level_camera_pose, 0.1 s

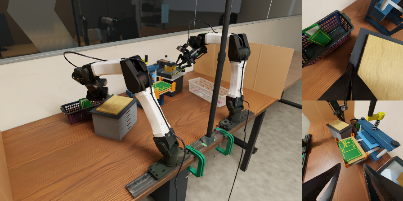R 167 366 1143, -80 55 -25, -30 1 96, 50. L -266 484 907, 7 82 56, 100 -4 -7, 0. Camera 646, 0 47 88, 100 1 0
R542591536420555475470501596050 L434621477507582556600496493000

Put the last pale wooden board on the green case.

R542591536420555475470501595050 L436622476507583556600496493000
